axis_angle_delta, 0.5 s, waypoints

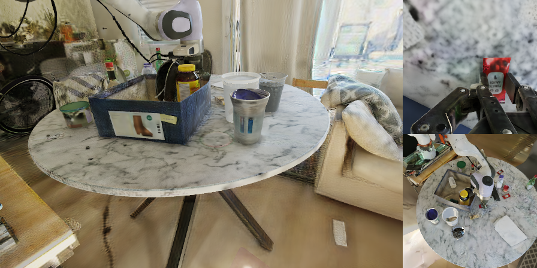R 768 -81 13, 1 0 -100, 80 -60 0, 28. Camera 92 -646 280, 69 56 -46, 61 -79 -5

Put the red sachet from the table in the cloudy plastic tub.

position: -0.4 -0.5 8.5; rotation: 0.26 0.92 -0.27 1.3; gripper: 0.0
